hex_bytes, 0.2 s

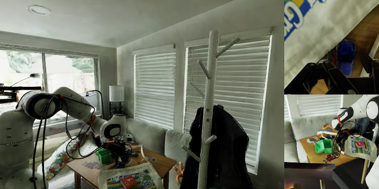R -144 592 918, 0 100 0, -88 0 48, 54. Camera 609, 0 13 99, 100 0 0

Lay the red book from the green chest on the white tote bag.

8008008008008008005FD
